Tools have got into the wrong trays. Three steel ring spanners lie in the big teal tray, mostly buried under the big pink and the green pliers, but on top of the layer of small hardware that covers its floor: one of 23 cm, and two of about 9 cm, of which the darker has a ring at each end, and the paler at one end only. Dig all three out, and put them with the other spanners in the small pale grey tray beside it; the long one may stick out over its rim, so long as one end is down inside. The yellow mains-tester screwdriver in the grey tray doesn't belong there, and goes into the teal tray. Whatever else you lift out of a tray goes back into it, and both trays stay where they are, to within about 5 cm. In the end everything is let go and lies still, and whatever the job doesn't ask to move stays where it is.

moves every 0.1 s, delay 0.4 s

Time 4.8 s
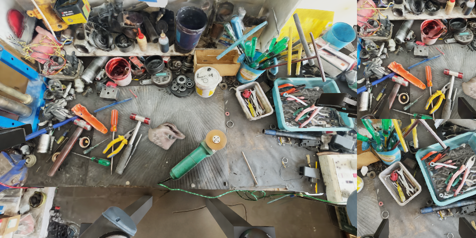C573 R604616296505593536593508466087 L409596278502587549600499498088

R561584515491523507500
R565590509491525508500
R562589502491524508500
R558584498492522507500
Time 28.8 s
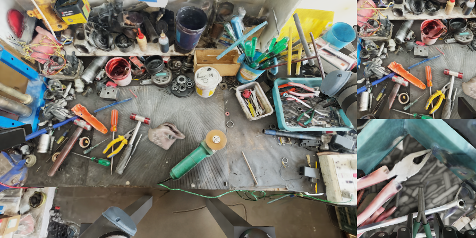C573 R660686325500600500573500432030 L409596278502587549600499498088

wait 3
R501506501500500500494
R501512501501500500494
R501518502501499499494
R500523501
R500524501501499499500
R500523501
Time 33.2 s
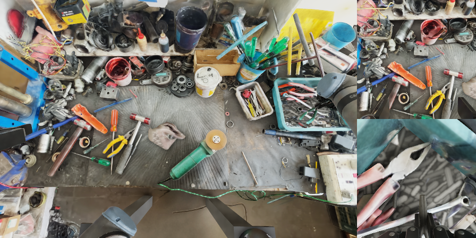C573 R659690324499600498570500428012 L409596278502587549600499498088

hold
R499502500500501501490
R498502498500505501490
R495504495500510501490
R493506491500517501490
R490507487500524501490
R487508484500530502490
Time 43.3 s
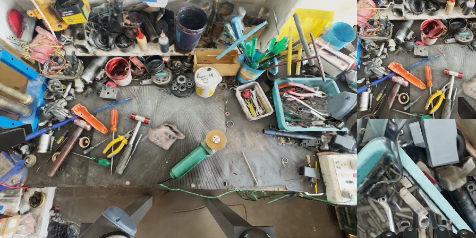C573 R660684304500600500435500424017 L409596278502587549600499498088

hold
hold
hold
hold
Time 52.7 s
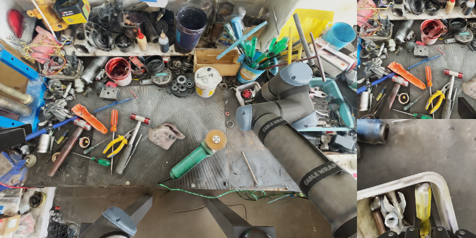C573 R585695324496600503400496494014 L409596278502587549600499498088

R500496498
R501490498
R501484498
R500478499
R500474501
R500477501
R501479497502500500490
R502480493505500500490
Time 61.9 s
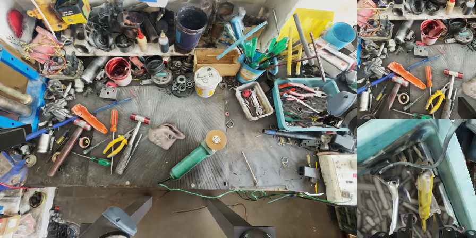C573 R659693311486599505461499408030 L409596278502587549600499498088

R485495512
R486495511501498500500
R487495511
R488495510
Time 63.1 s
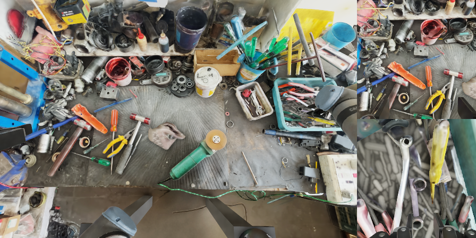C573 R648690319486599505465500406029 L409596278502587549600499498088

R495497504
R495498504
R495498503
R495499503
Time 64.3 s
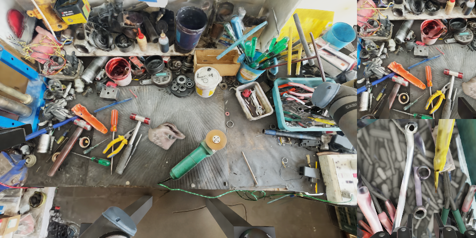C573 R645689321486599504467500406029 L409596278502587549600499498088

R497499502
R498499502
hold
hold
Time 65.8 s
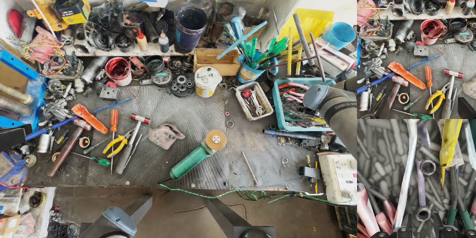C573 R643694323488599505467500406029 L409596278502587549600499498088

R500504499500500500470
R501503499500500500470
R501502499
R501501499500500500478
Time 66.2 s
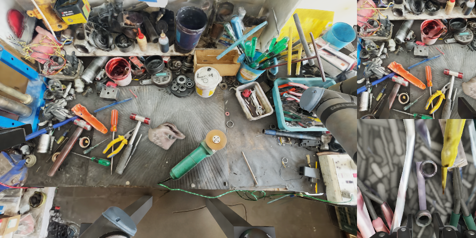C573 R642697323489599505466501406029 L409596278502587549600499498088

R500501499500500500478
R500501499499500500478
hold
hold
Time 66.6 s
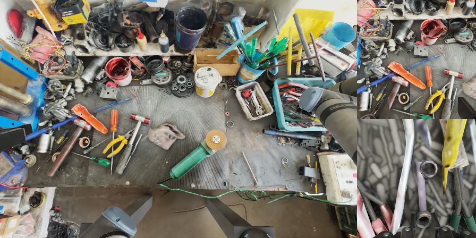C573 R642698323489599505466501406022 L409596278502587549600499498088

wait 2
R500495498501500500490
R499489496
R498484495503500500490
R498478495504500500490
R498475496505501500490
R499476496505501500490
R497477493506501500490
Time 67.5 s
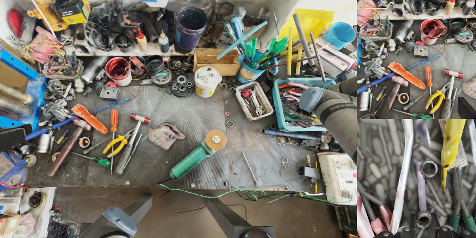C573 R642697323489599505466501406022 L409596278502587549600499498088

R495478491506500499490
R493479488507500499490
R491480487507500499490
R490481486507500499490
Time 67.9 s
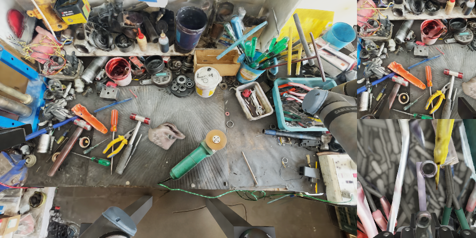C573 R642692321489599508466504406022 L409596278502587549600499498088

R489481486507500499490
R489481486507499499490
R489481486507499499490
R491484489506499499490
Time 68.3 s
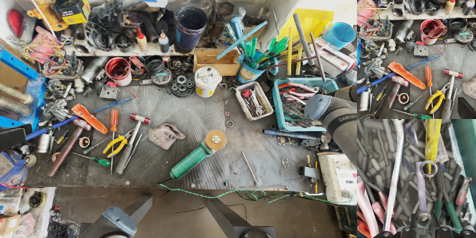C573 R640688319489599513466509406022 L409596278502587549600499498088

R494488493505500499490
R496492496503500500490
R498494498
R499496499
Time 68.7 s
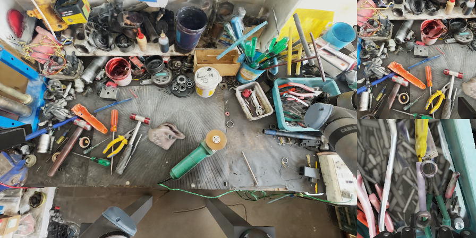C573 R638684315490598518467514407022 L409596278502587549600499498088

R499497500
R500497500
hold
hold
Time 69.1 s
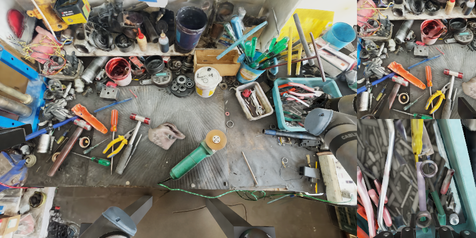C573 R637682314490597521467517407022 L409596278502587549600499498088

hold
hold
hold
R499501501
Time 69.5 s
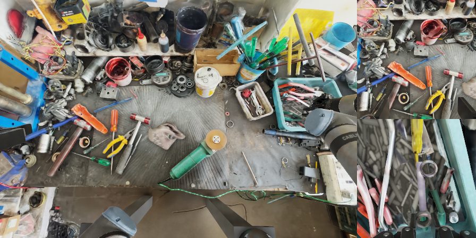C573 R636682313490597522467517407022 L409596278502587549600499498088

R495501503500502500490
R490500506499505500490
R482500509499509501490
R475500513499513501490
R468499515499517502490
R461498517499520503490
R455498519498523503490
R449498520498525504490
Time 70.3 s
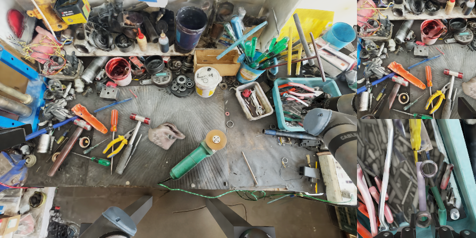C573 R634681315490597521463516409022 L409596278502587549600499498088

R445497520498527504490
R442497520499529504490
R439497519499530504490
R438497518500530505490
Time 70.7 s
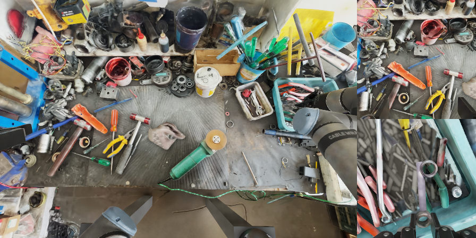C573 R626681318492597522448514416022 L409596278502587549600499498088

R438496517500530505490
R438496515501529505490
R440496513501528505490
R443497511501527505490
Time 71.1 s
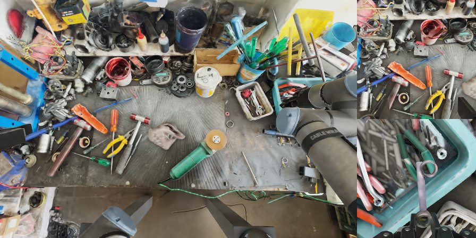C573 R613680323494597522430511430022 L409596278502587549600499498088

R447497509501525505490
R453497507501522505490
R460497505501519504490
R467498504501515503490
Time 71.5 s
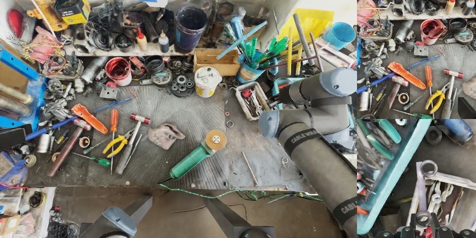C573 R598679327495597524414508449022 L409596278502587549600499498088

R476499502501511502490
R484499501500507502490
R491500501500504501490
R495500500
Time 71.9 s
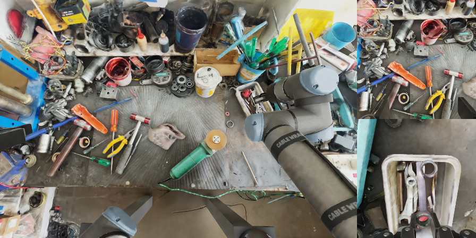C573 R587678329496597525406505467022 L409596278502587549600499498088

R497500500
R498500500
hold
hold
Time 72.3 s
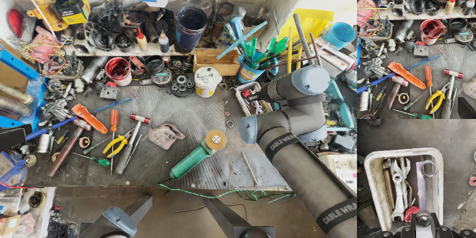C573 R582678329496597526403503474022 L409596278502587549600499498088

hold
hold
hold
R501506501
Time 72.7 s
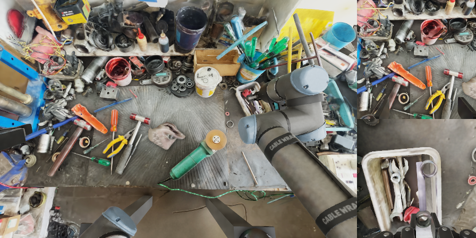C573 R582678329496597526403503475022 L409596278502587549600499498088

R501512502498499500490
R502518503
R503523504496499500490
R503524505496500501490
R503521504497500501490
R503522504496500501490
R503522504497500500490
R503523504496500500490
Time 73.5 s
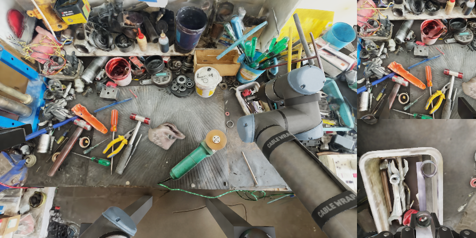C573 R582681330496597524404503474022 L409596278502587549600499498088

R503524504496500500490
R503525505496500500490
R503522504496500501490
R503518503
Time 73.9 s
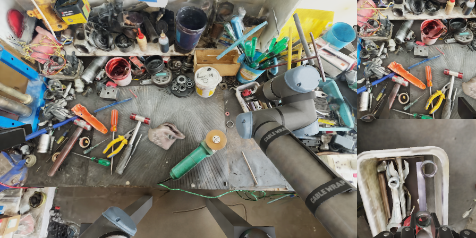C573 R582686331496598521404502474022 L409596278502587549600499498088

R502515501
R502511500499500500514
R501509500500500500508
R501506500500500500508
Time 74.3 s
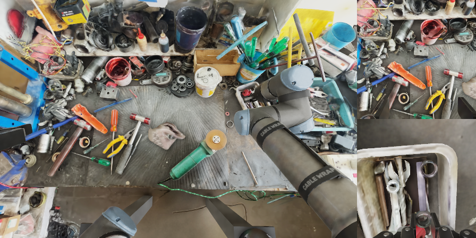C573 R583691332496598519404501473022 L409596278502587549600499498088

R501505500500500500508
R501498499500500500508
R501491498
R501485497
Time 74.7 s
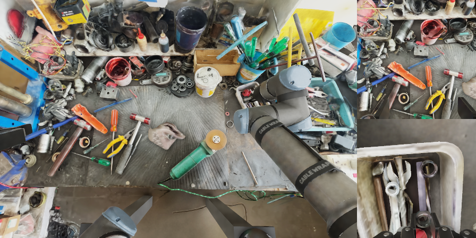C573 R583694332495598517404500473022 L409596278502587549600499498088

R501483497
R501481494502500500494
R502481492505500500494
R502481488507500499494
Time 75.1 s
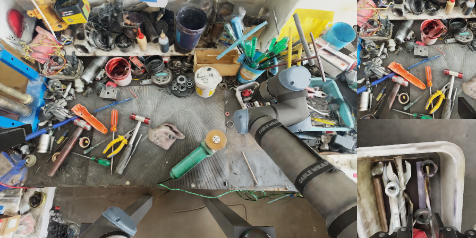C573 R583694332495598517404500473030 L409596278502587549600499498088

R502482486509500499490
R502482485510500499500
R502481484510501499500
R502481484510501499500
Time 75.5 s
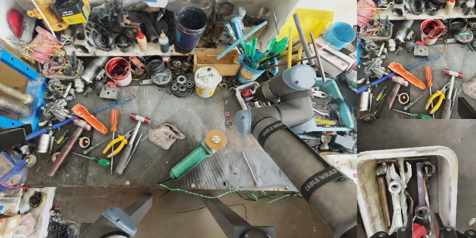C573 R583690331495598519404501473028 L409596278502587549600499498088

R502481484510500499500
R501486488508500500500
R501490491506500500500
R500494495503500500500
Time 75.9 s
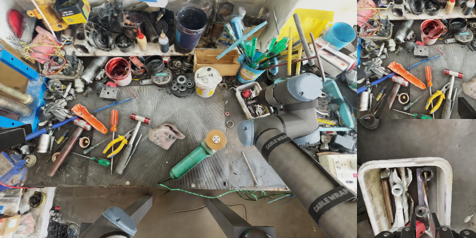C573 R584686328496597525404503473022 L409596278502587549600499498088

R500497497
R500498499
hold
hold
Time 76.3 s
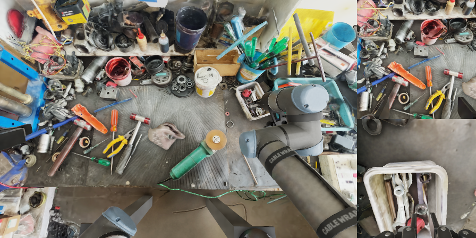C573 R584682325497594533404506474020 L409596278502587549600499498088

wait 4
R502501500
R507501500500497499500
R516501501500494499500
R528501501500491498500
R539501502500487497500
R550501501499484496500
R560502500499480495500
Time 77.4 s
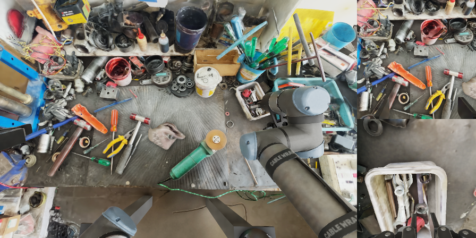C573 R585681324497594534404506473020 L409596278502587549600499498088

R568501498500478495500
R575501496500476494500
R580501493501474494500
R583501490502473494500
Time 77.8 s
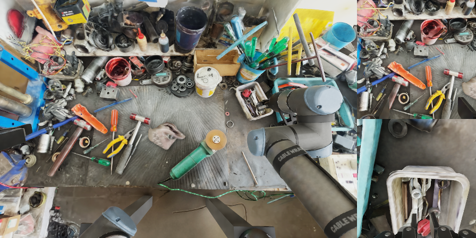C573 R593681324496594533407509464020 L409596278502587549600499498088

R584500487503473494500
R582500484503474494500
R579499482504475495500
R574499481504477495500
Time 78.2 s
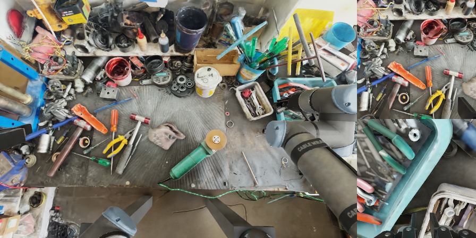C573 R610681324494594532416513447020 L409596278502587549600499498088

R567499481504479495500
R559499482504482496500
R548500485503485496500
R535500488503489497500
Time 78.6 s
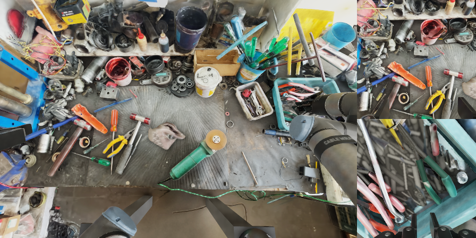C573 R630681320491594533431518430020 L409596278502587549600499498088

R523501492502493498500
R513501495501496499500
R507501498
R504501499
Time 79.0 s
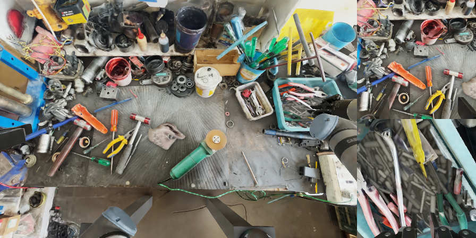C573 R644681316489593534443523421020 L409596278502587549600499498088

R502501500
hold
hold
hold
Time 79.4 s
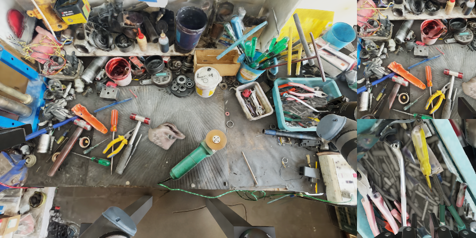C573 R648681315489593535447525419020 L409596278502587549600499498088

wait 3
R502504504497500500500
R503508508495499500500
R505512511492499501500
R505514514491499501500
R505515515490498501500
R505514515490498501500
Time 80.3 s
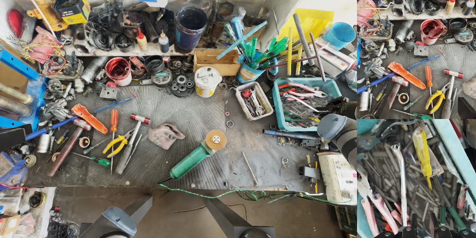C573 R649681315489593535448524418020 L409596278502587549600499498088

R505515515490498500500
R505515515490498500500
R506516516489498500500
R506516516489498500500
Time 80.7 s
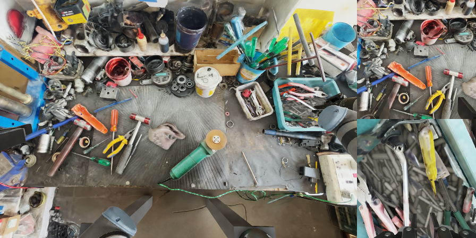C573 R650684318488595528448518416020 L409596278502587549600499498088

R506517516489498501500
R505515515490498501500
R503517511492499501500
R502519508493499500500
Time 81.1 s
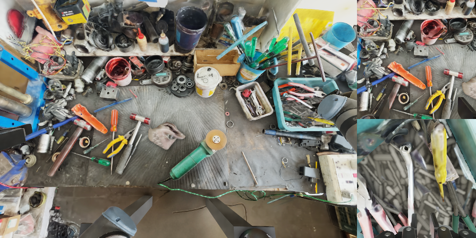C573 R652688322487597519449510414020 L409596278502587549600499498088

R501518505495499500500
R500516503497500500500
R500513502
R499510501
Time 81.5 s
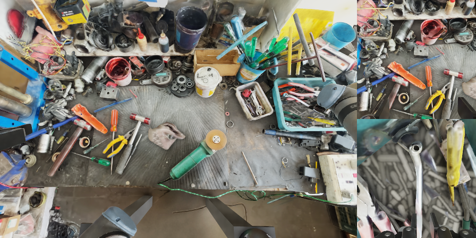C573 R653692325486598511450503413020 L409596278502587549600499498088

R499507501
R499504501500500500480
R499503501500500500480
R499502500500500500480
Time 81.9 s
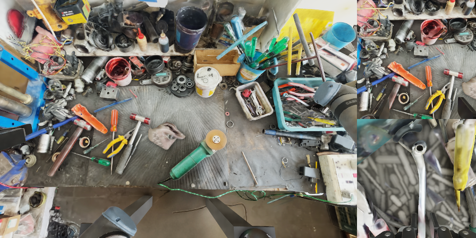C573 R653696326486599508451500413020 L409596278502587549600499498088

hold
R499501500500500500488
R499500500500499500490
R499500499500499500490
